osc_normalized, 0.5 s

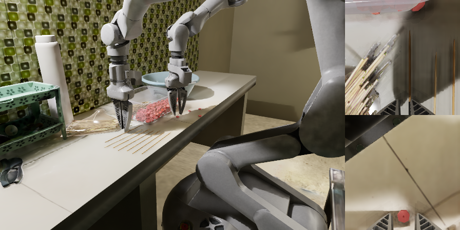R 471 -13 27, 0 0 -100, 57 82 0, 23. L 565 236 28, 0 0 -100, -100 8 0, 9. Camera -26 877 390, 47 -81 -35, -86 -51 0

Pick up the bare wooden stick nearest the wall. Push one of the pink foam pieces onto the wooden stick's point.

[0.000, -0.002, -0.001, 0.000, 0.000, 0.000, 0.62, -0.031, -0.110, 0.002, 0.000, 0.000, 0.000, 0.85]
